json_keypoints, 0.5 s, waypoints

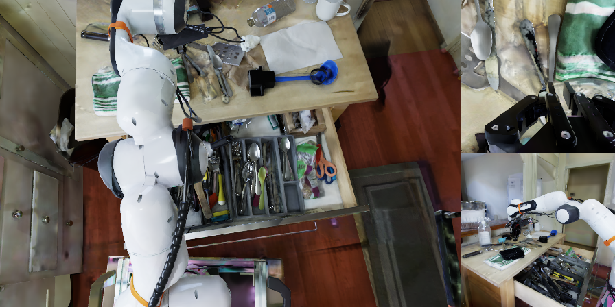R 778 59 68, 4 2 -100, -36 93 1, 19. Camera 123 -124 933, 31 0 -95, 2 -100 0
{"arm": {"points": [773.5, 56.8, 187.7, 784.9, 41.0, 67.6, 770.9, 77.6, 67.9]}}

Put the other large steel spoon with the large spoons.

{"arm": {"points": [781.4, 59.7, 148.6, 797.4, 41.7, 29.4, 784.6, 78.9, 28.5]}}
